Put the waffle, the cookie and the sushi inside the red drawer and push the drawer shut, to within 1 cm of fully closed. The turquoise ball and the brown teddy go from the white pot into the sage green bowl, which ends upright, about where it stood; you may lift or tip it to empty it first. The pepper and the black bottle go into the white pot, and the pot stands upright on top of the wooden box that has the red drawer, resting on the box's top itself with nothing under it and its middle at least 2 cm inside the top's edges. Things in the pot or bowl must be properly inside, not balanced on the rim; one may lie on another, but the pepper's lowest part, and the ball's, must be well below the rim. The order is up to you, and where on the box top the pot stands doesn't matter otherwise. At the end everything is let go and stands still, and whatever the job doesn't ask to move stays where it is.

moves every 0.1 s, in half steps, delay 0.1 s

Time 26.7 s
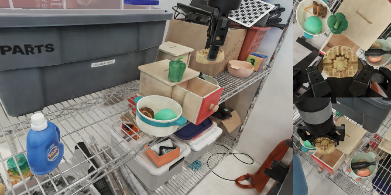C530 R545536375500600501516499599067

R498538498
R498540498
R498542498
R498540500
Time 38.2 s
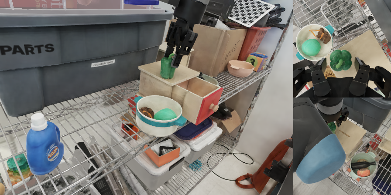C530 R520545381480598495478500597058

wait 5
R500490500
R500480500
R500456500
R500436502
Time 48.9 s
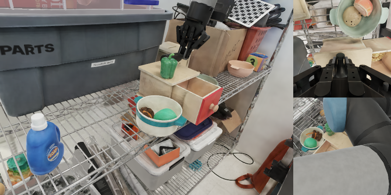C530 R533549408478596484559500419016

R491508493
R496506494
R498506494
R498506496
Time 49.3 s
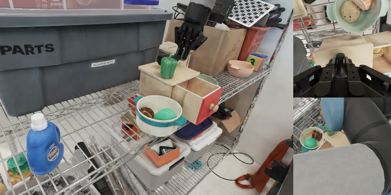C530 R532549407477596484557500418016

R498506496
R498506498
R500506498
R500504498
R500504498
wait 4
R500514500
R500526500
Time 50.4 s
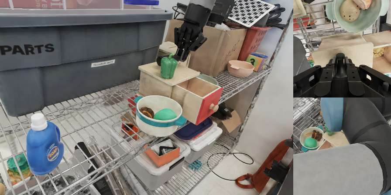C530 R532550407477596484557500418016

R500522500
R500510500
R500500500500500500514
R500500500500500500510
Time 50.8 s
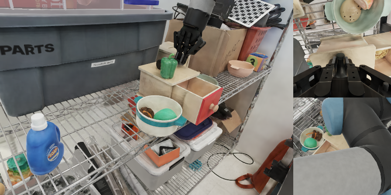C530 R532553407477596484557499418016

R500500500500500500510
hold
hold
hold
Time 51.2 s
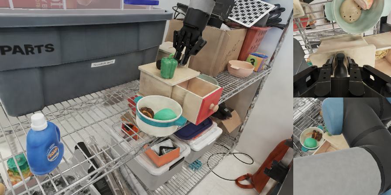C530 R532553407477596484557499418026

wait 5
R500490500
R500480500
R506458496502494498518
R509440491504488496518
R526426476505474490517
R539422463507464485500
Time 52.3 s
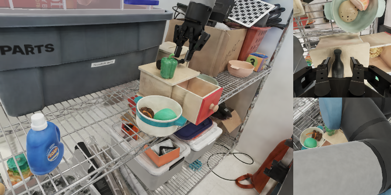C530 R533547405480596483561498421042

R532444471507472489500
R515468489504488496500
R500488502
R500490502
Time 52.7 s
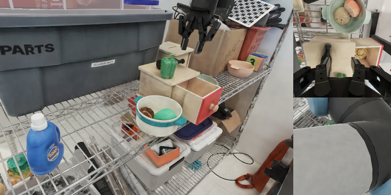C530 R538540401488598482571496430044

R502492502
R502492502
R502494502
R500496502
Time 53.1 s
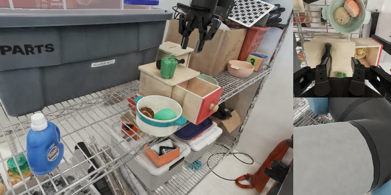C530 R538539401488598483571496430044

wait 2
R506504504502496498500
R521522510505484494500
R542548519509468487500
R560576525511454481500
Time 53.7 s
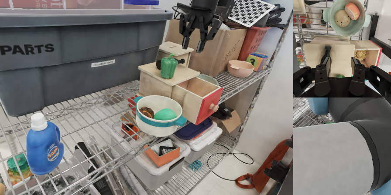C530 R540541402491598484575496434044

R575590530510446475500
R581594530508440473500
R580590528506440471500
R574580522502446474500
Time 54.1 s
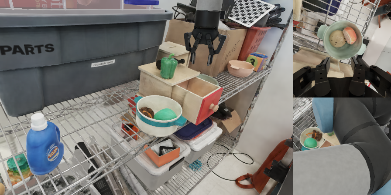C530 R553554408510599491592488462044

R562564517500458478500
R541544509499472486500
R518528501497488492500
R506516498
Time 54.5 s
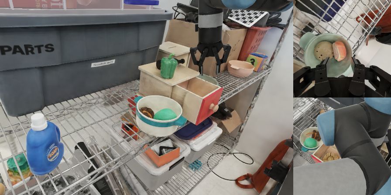C530 R562563411523597497596477485044

R502514496
R500510498
R500510498
R500510498
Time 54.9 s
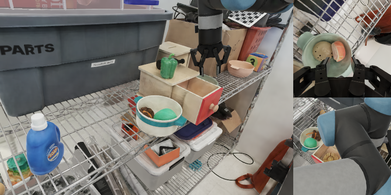C530 R563564411524597496596476485044

R500508498
R500504498
hold
hold
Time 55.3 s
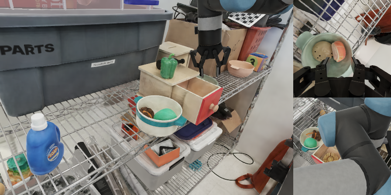C530 R563565411524597496596475485044

hold
R500514502500490500500
R498524506500480500500
R498528506500476500500
R498528506500476500500
R500530506500474500500
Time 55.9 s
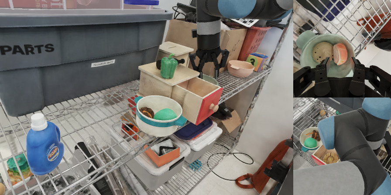C530 R563568412525597499597475495044

R498528506500476500500
R500528502500486500500
R500530500
R502524498
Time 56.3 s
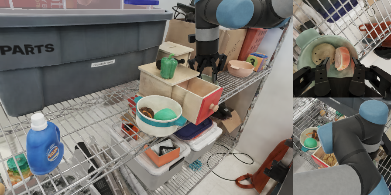C530 R563573412524597502597475507044

R498514500499500510500
R494506498497500518500
R492504501498500526500
R492500501498500524500
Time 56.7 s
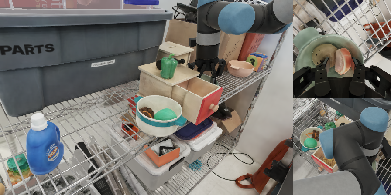C530 R562577412518598501598482507044

R496496502499500516460
R498494502501500508460
R500494500502500502460
R500494500502500500469
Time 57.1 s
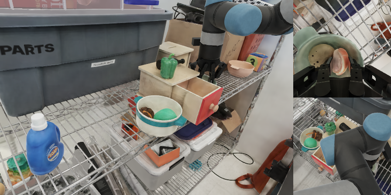C530 R561577412509600500599491507030

R500494500500500500470
R500494500500500500470
R500496500
R500496502
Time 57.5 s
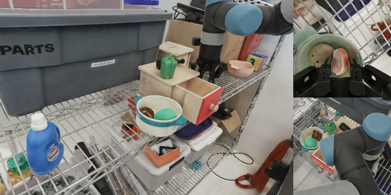C530 R561577412509600500599491507030

R500496502
R500496502
R498484502
R498472502
R494442498
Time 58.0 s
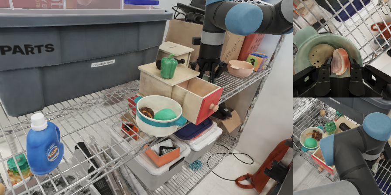C530 R561576412509600500599491507030

R490422497
R487410467493492513490
R487414439484486525490
R489420413479480534490
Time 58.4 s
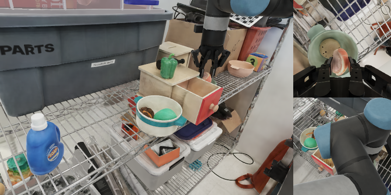C530 R560563408505600498599495510030

R491422408477480534490
R495452438486486521490
R498476474493494511490
hold
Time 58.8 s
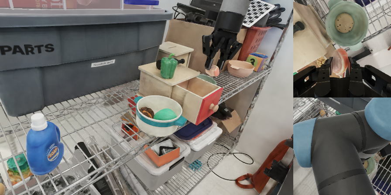C530 R558552395489598486597514520030

hold
hold
R473496462496496506490
R425484392488488519490
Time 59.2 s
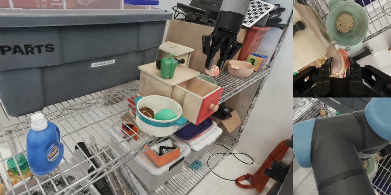C530 R558552394488598485597515520030

R404476359484484525490
R436482405489490517490
R479492470498496506490
R500500498
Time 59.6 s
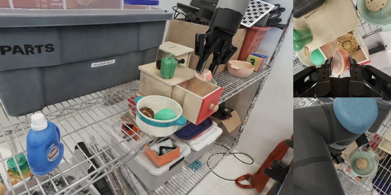C530 R546549377479595477593527525030

hold
hold
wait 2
R496510496
R491520493
